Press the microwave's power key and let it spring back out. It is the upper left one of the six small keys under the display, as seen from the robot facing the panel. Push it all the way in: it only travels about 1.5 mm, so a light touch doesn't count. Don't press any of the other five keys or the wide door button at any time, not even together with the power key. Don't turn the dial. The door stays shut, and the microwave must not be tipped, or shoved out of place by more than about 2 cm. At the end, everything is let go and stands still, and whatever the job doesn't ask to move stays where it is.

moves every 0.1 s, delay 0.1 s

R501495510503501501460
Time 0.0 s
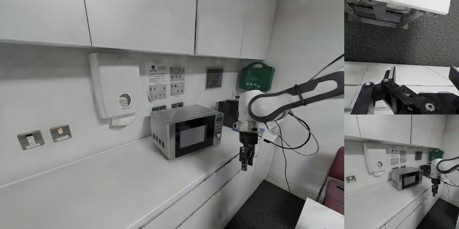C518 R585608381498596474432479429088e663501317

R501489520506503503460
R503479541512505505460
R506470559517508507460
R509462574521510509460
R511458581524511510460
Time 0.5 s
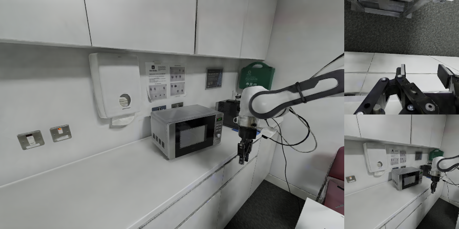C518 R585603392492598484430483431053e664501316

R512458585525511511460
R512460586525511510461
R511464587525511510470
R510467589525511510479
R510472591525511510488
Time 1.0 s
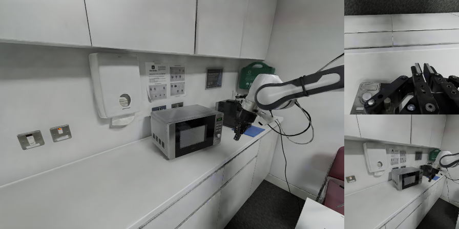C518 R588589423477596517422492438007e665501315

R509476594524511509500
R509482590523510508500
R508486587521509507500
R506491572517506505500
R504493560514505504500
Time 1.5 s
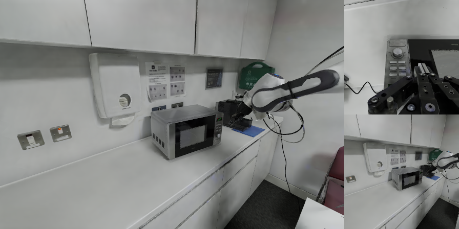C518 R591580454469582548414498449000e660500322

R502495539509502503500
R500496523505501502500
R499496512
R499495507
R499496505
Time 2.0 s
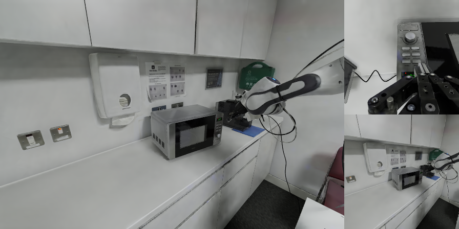C518 R592580465469577556412500452000e656500329

R500497504
R500498503
R500499502
hold
hold
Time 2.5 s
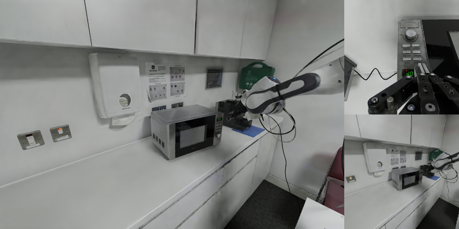C518 R592579466469576556413500452000e656500330

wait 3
R497505501
R496511503
R492521507
R489529510
R486534514
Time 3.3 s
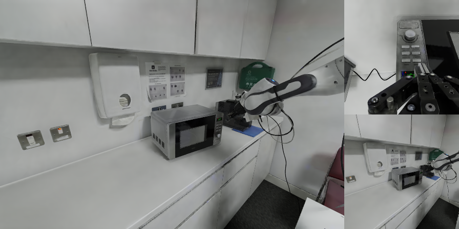C518 R590581467468576556413500451000e654501332

R485534516
R488524514
R489519515
R490514516
R492509512
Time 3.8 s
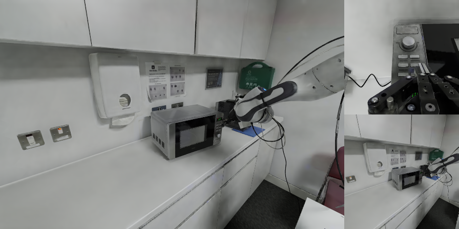C518 R586592472469577556413500451000e648502340

R492506512
R493505511
R494502510
R494501509
R495501508
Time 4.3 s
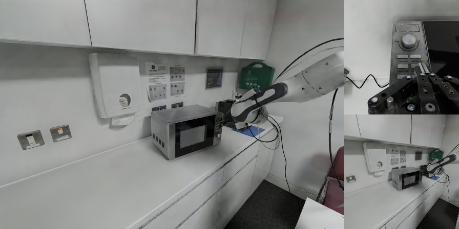C518 R583595476469576556413500451000e644504344

R495500508
R495500507
R495500506
R496500505
R496500504
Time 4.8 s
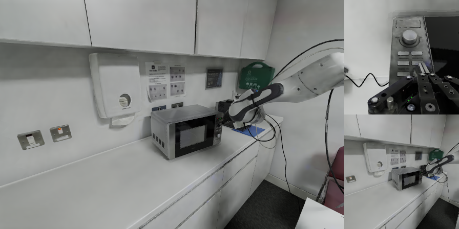C518 R582595478469576557413500452000e642505346

R496500504
R496500504
R496500504
R496500504
R496500504
R496500504
R496500504
R496500504
R496500504
R496500504
R496500504
R496500504
R496500504
R496500504
R496500504
R499500498
R503500492
R508497482
R514494472
R519484462
R524474454
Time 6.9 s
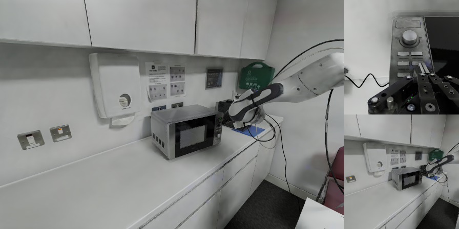C518 R582595477469576557413500451000e643504345

R524466453500500500540
R524464454499500500540
R521470460498501500540
R517477466497501500540
R513488474498501499540
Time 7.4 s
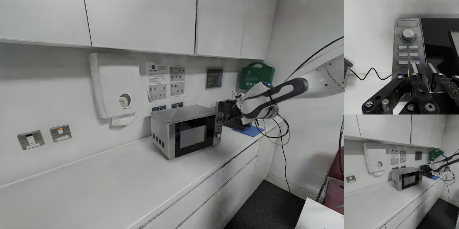C518 R587583468468575558413501451024e652501334

R510497480498501499540
R508502484498501499540
R507504486498501499540
R507503487498501499533
R507502487498501499525
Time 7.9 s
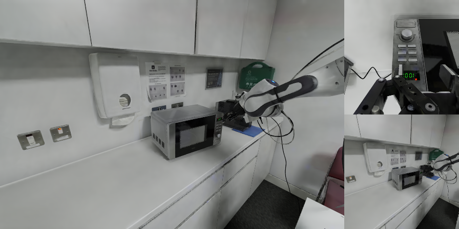C518 R589581466467575557413500450067e655501330

R506501489498501499516
R505500491499501499507
R503499494
R501500498
hold
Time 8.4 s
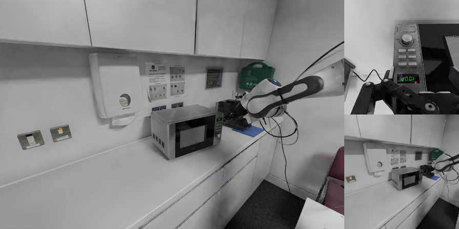C518 R590581462469576557413500451088e657500328

R499501502
R499501503
R499501503
R499501503
R499501503
R499501503
R499501503
R499501503
R499500503
R499499503
R499498502
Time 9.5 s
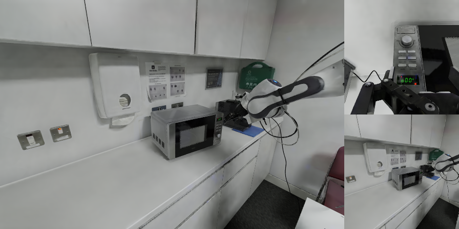C518 R590581462469577556413500451088e657500328

R500498502
hold
hold
hold
hold
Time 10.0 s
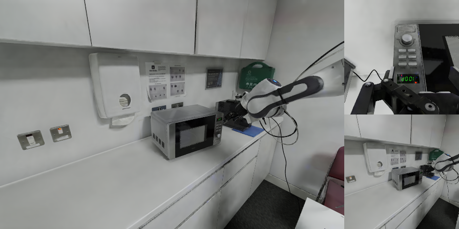C518 R590581463469576557413501452088e656500328

hold
hold
hold
hold
hold
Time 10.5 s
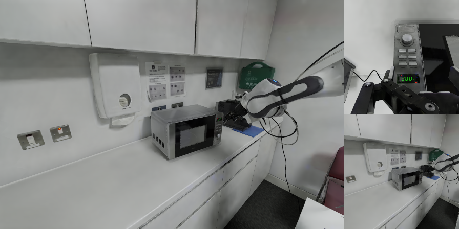C518 R590581463469576557413501452088e656500328

hold
hold
hold
hold
hold
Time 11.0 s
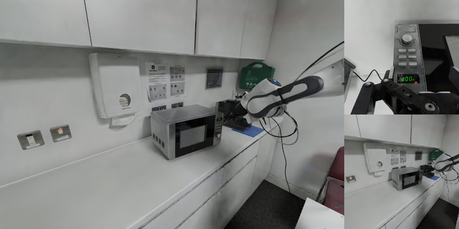C518 R590581463469576557413501452088e656500328

done
